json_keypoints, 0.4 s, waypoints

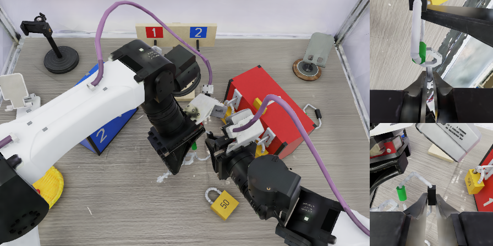R 254 -74 188, 87 44 -23, 45 -89 0, 10. L 205 7 173, -31 -39 -87, -76 -44 47, 7. Camera 5 0 720, 48 -2 -88, -1 -100 2
{"right": {"points": [149.7, -126.8, 216.2, 247.0, -60.8, 188.0, 260.7, -87.7, 188.1]}, "left": {"points": [242.0, 53.6, 277.2, 194.2, 1.1, 179.5, 215.1, 13.3, 166.6]}}

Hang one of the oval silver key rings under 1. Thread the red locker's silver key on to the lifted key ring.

{"right": {"points": [143.3, -121.5, 214.3, 240.3, -56.0, 186.1, 250.1, -73.5, 186.2]}, "left": {"points": [242.0, 53.6, 277.2, 197.0, 2.8, 177.8, 212.2, 11.6, 168.3]}}
